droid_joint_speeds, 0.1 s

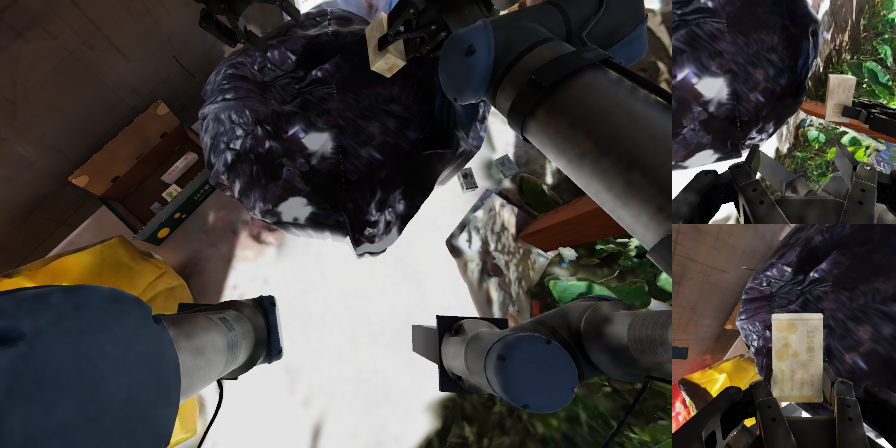R joints -67 -91 -106 -45 121 23, 524 -75 755, 16 63 -76, 17 -78 -60, 48. L joints -76 -88 -94 -98 50 12, 497 112 805, 3 -66 -75, 7 -75 66, 76. Camera 76 -2 1183, 28 3 -96, 5 -100 -2

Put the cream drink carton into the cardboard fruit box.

[0.32, 0.35, -0.19, 0.22, -0.02, 0.97, 0.45, -0.35, -0.18, 0.40, -0.06, -0.17, -0.18, 0.14]
